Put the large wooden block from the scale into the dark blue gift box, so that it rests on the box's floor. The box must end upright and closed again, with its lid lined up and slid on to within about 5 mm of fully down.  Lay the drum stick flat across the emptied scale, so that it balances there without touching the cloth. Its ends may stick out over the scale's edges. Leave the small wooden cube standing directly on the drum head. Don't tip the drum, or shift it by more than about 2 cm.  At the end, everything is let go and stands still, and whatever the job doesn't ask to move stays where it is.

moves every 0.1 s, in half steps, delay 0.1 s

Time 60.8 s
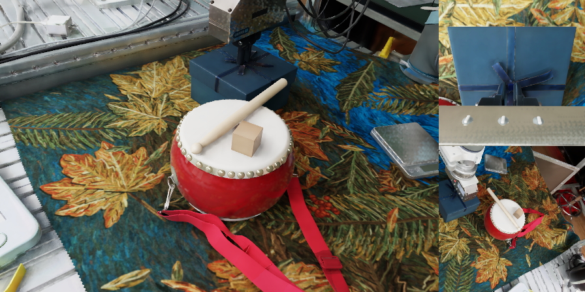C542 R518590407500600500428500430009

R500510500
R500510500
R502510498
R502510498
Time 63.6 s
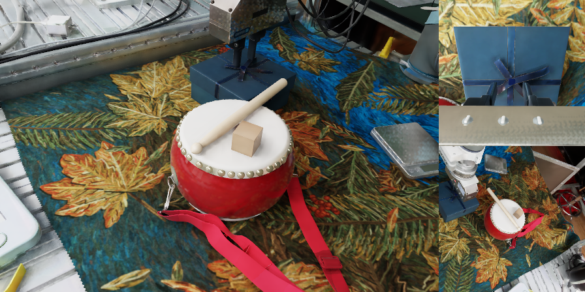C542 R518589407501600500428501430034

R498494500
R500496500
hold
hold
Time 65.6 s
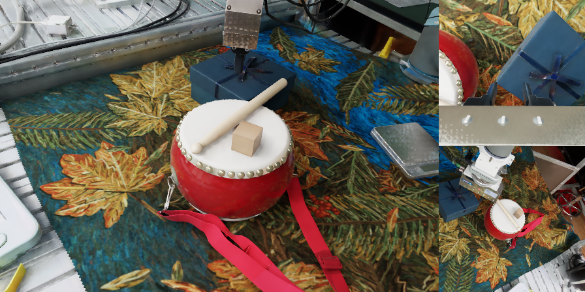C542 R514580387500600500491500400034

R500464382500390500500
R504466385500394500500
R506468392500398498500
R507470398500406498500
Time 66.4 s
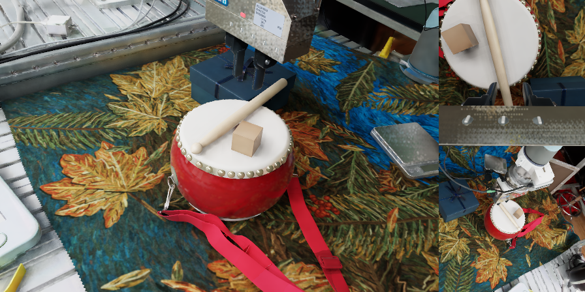C542 R514572362500600500567500426034

R505494470500472500500
R503498482500484500500
R502500490500492500500
R501500494
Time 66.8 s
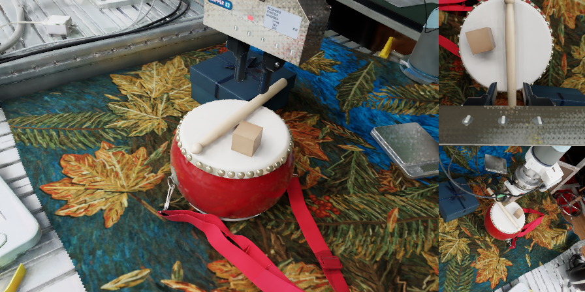C542 R515571358500600500577500436034

hold
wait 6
R500510500500500500506
R500518500500500500506
R500526500
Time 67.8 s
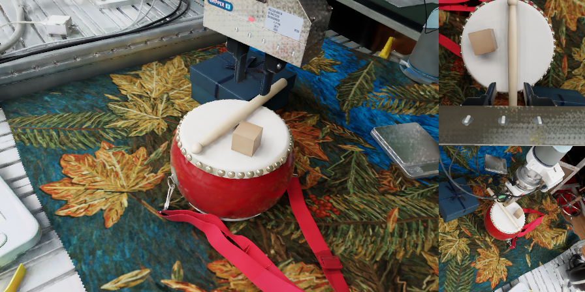C542 R515571357500600500578500437037

R500530500
R500530502
R500528502
R500524502
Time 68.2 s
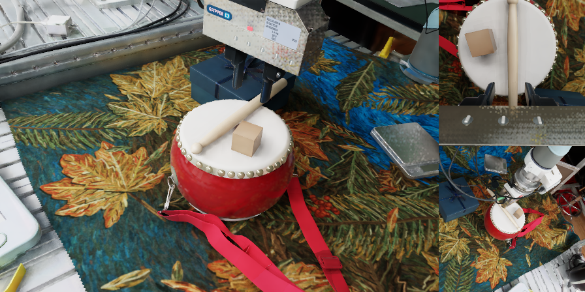C542 R515574357500600500578500437039

R500522502
R500520500
R500520500
R500518500
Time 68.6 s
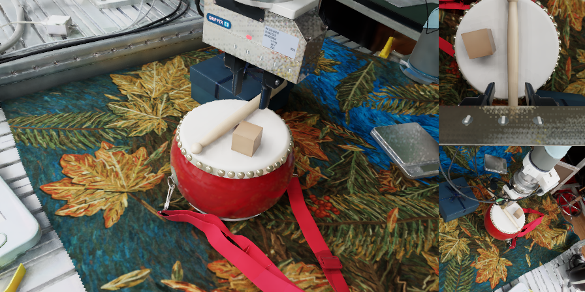C542 R515577357500600500578500437039

R500518502
R500516502
R500516502
R500514502
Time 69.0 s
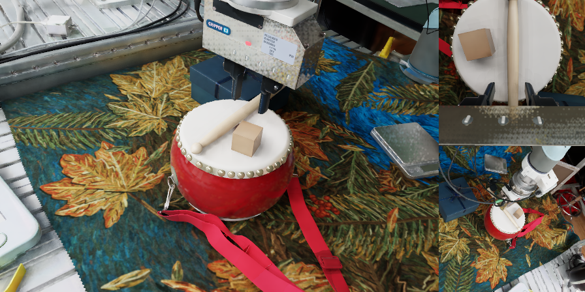C542 R515579357500600500578500437039

R500512502
R500512500
R500510500
R500510502
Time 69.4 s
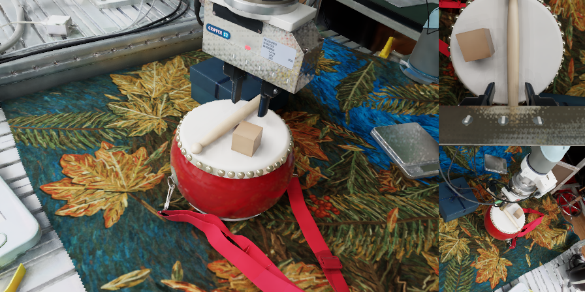C542 R515580357500600500578500437039

R500510502
R500510502
R500510502
R500510502
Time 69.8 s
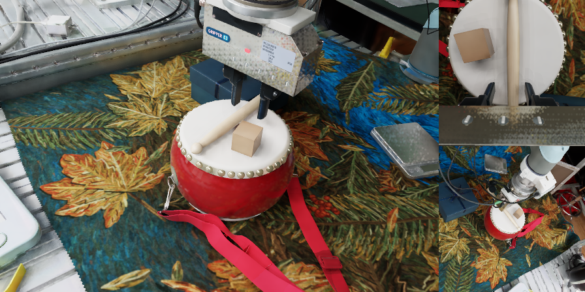C542 R515581357500600500578500437039

R500510502
R500510500
R500508500
R500506502
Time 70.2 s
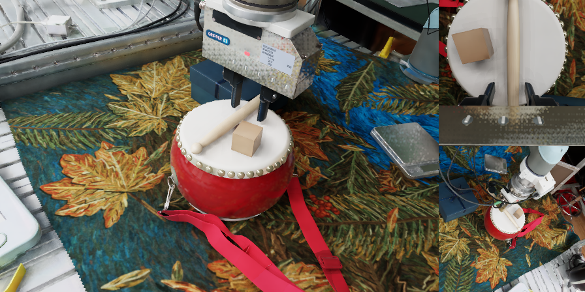C542 R515582357500600500578500437039

R500504502
hold
hold
hold
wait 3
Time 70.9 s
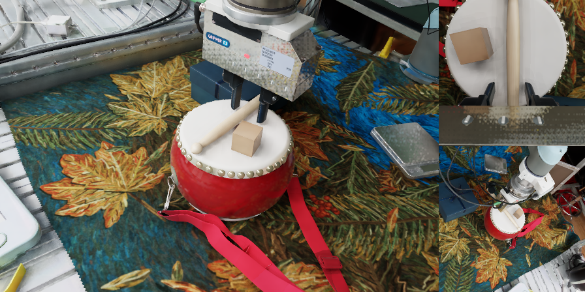C542 R515583357500600500578500437039

R500500500500500500467
R500500500500500500467
R500500498500500500478
R500500498500500500492
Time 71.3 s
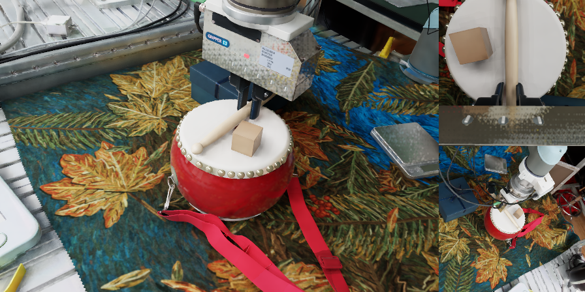C542 R515583357500600500578500437015

R500500498500500500492
R500500500500500500492
R500488500
R500476500
R500464500
R500458500
R500452500
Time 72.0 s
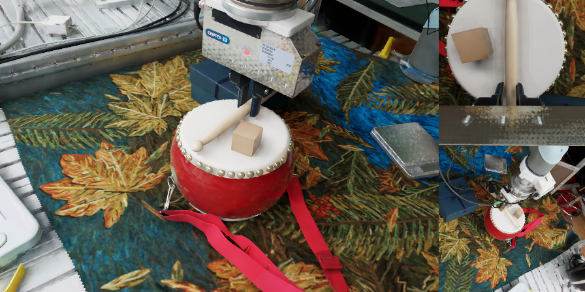C542 R515581357500600500578500437015

R500450500
R500448500
R500448500
R500446500
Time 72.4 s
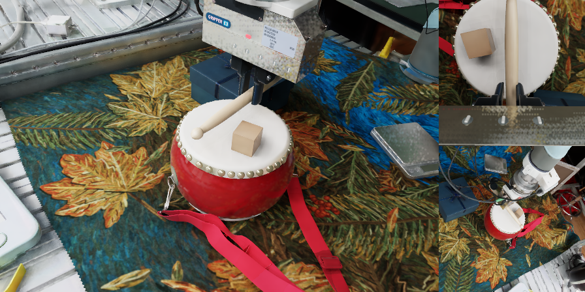C542 R515576357500600500578500437015

R500446500
R500454500
R500454500
R500454500
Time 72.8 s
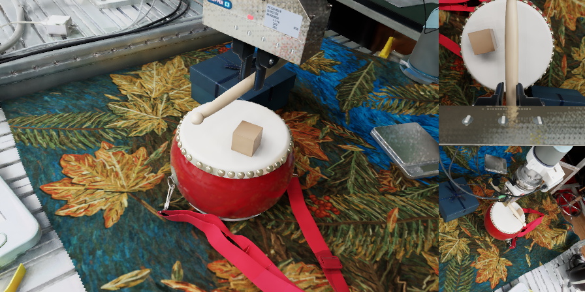C542 R515570357500600500578500437015

R502450500
R502452500
R502462500
R502474500
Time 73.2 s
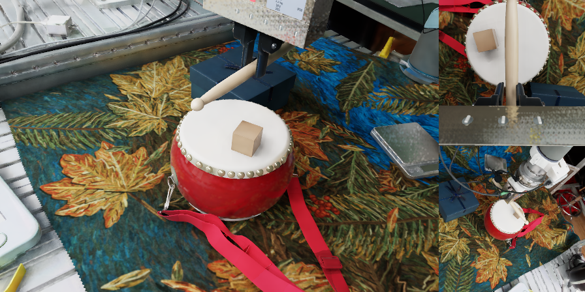C542 R515565357500600500578500437015

R500484498
R500490498
R500492498
R500496500
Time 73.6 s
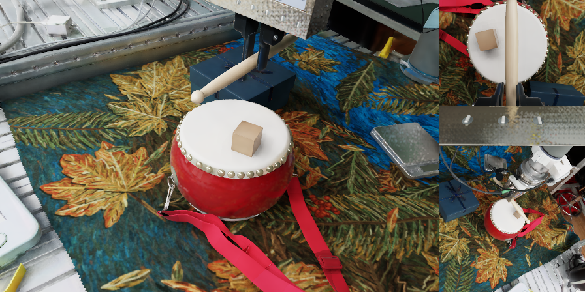C542 R515563357500600500578500437015

R502496500
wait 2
R510500500
R535506500500506500490
R573516500500514500490
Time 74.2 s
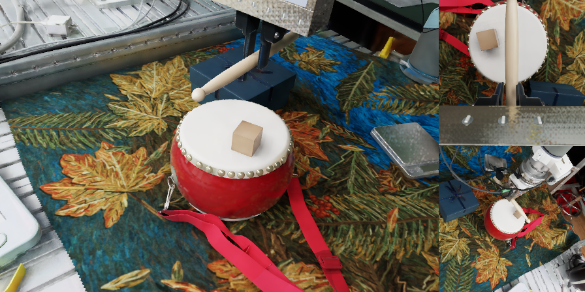C542 R516562357500600500578500437015

R617530502500524500490
R663544508500534500490
R702562516500544500490
R733582528500550500490
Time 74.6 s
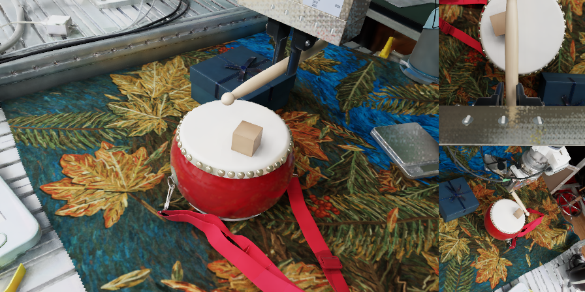C542 R528564357500600500572500430015

R753602539500554500490
R697584536500542500490
R701598545500544500490
R700612555500546500490
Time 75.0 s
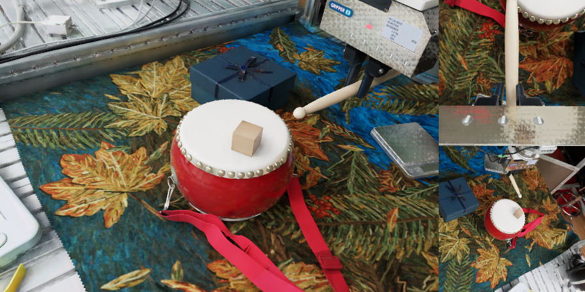C542 R556574361500600500556500417015

R708628564500548500490
R663604552500538500490
R655608555500536500490
R637606554500534500490
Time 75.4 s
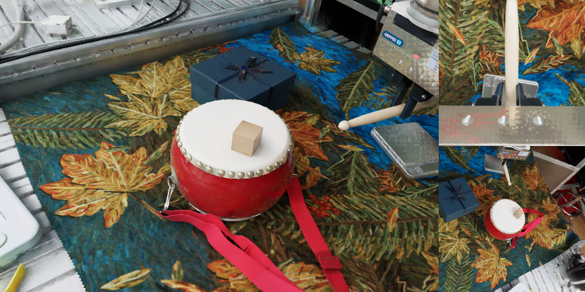C542 R579587367500600500540500408015

R623600552500530500490
R596584543500524500490
R564558529502516498490
R537536519502510498490
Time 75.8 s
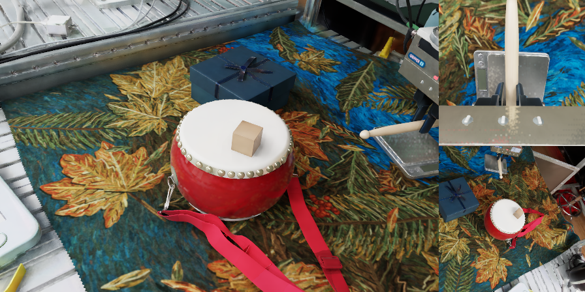C542 R594598373500600500528500404015

R519520509
R509512506
R504506503
R502504502
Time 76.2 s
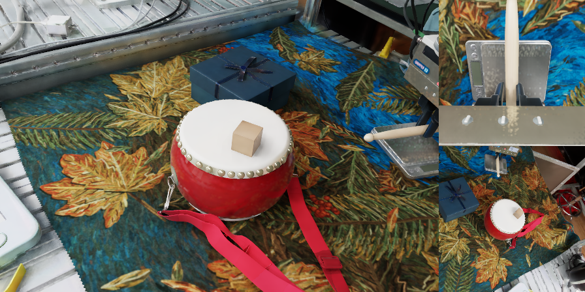C542 R597601374500600500525500403015

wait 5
R500504500
R500508500
R500512500
R500514500
R500514500
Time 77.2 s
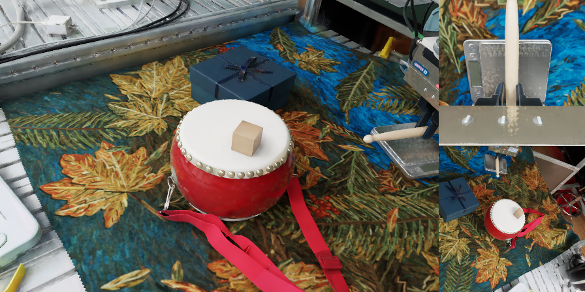C542 R597602375500600501525500403015

R500512500
R500510500
R500508500
R500508500
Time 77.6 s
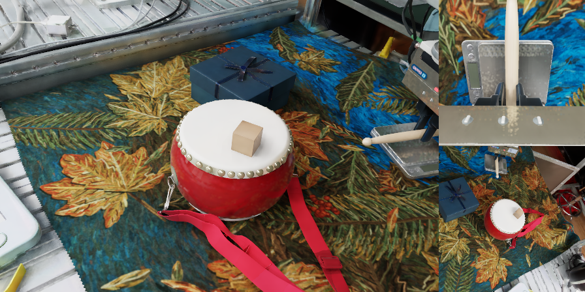C542 R597604375500600501525500403015

R500508500
R500508500
R500508500
R500510500
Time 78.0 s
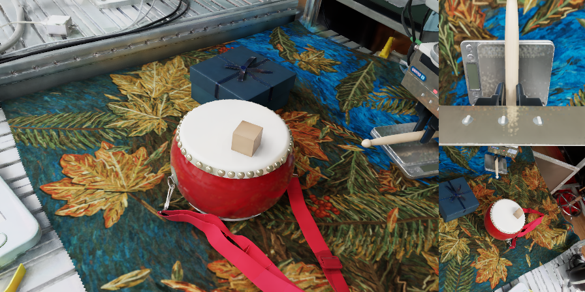C542 R597605375500600501525500403015

R500510500
R500510500
R500508500
R500508500
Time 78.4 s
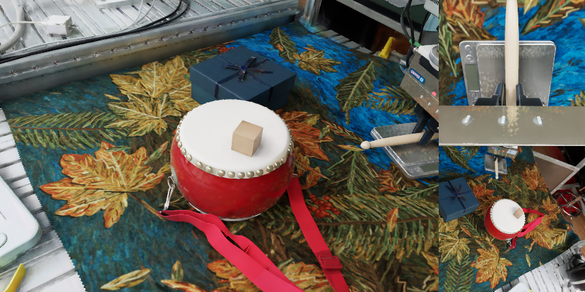C542 R597606375500600501525500403015

R500506500
R500506500
hold
hold
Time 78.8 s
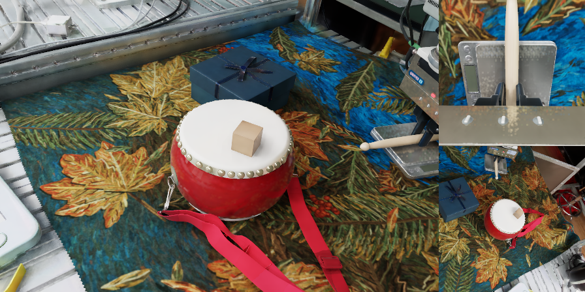C542 R597607375500600501525500403015

hold
hold
R500500500500500500540
R500498500500500500540
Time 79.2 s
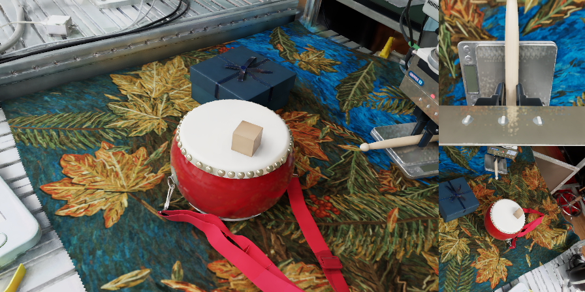C542 R597607375500600501525500403018

R500486500500500500540
R500474500500500500538
R500462500500500500524
R500464500498500502512
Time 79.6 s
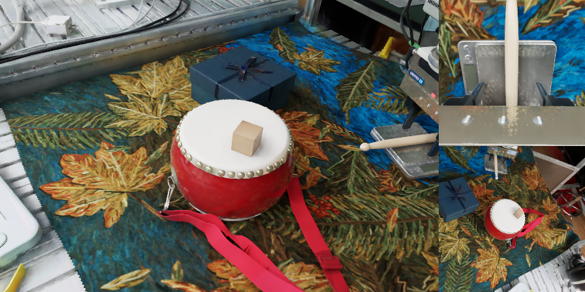C542 R598606375501600501525501403073

R500462500
R500460500
R500454498
R500452498
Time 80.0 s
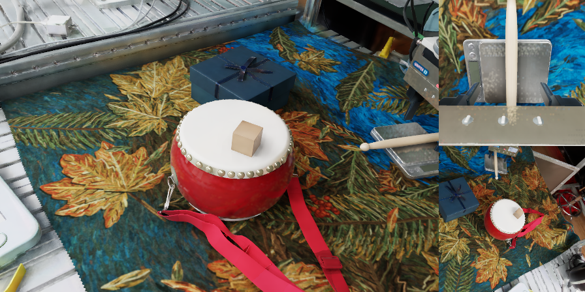C542 R598602375500600500525500403079

R500448498
R500456500
R500456500
R500456500
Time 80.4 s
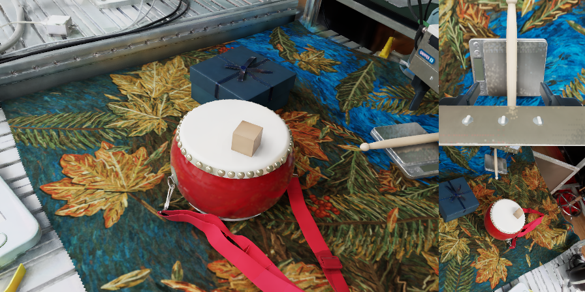C542 R597596375500600500525500403079

R500452500
R500460498
R500470498
R500480498
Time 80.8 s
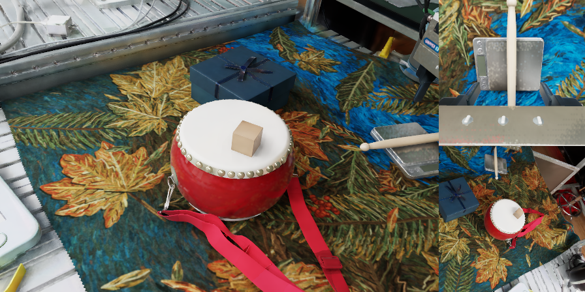C542 R597591375500600500525500403079

R500488500
R500494500
hold
hold
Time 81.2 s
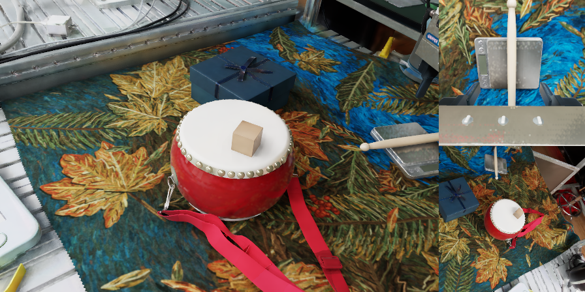C542 R597589375500600500525500403079

hold
hold
hold
hold
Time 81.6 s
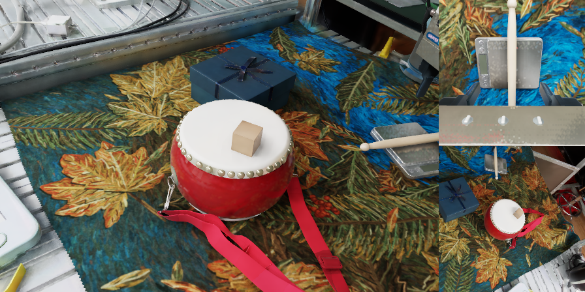C542 R598589375500600500525500403079

hold
hold
hold
hold
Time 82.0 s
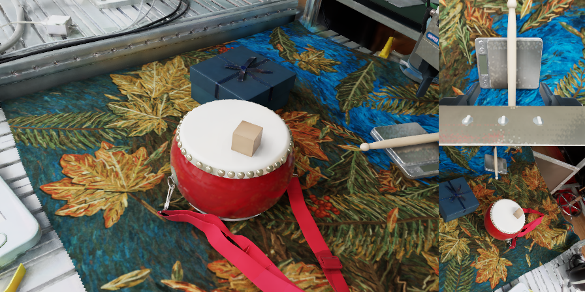C542 R597589375500600500525500403079

hold
hold
hold
hold
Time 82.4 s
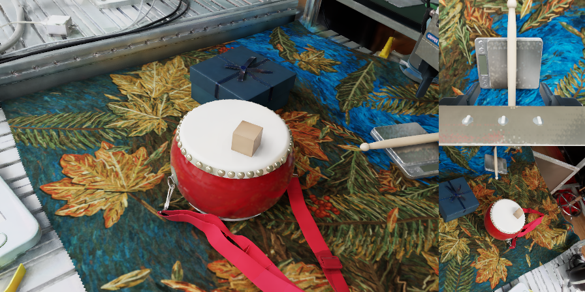C542 R597589375500600500525500403079

done
